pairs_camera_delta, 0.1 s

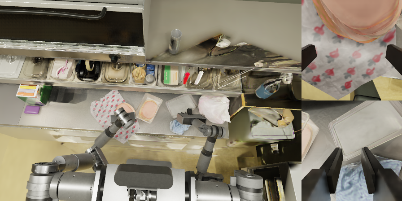R 214 85 1263, -22 -22 95, 97 8 24, 21. L -166 138 1299, -2 26 96, 99 -13 5, 80. Camera 1315, 0 -38 -92

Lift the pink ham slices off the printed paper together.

R: position x=+2 y=-1 z=-1 rotation rx=+1.0 ry=+0.3 rz=+0.4 grip=-1 | L: position x=+8 y=+4 z=+4 rotation rx=+0.0 ry=-0.2 rz=-0.5
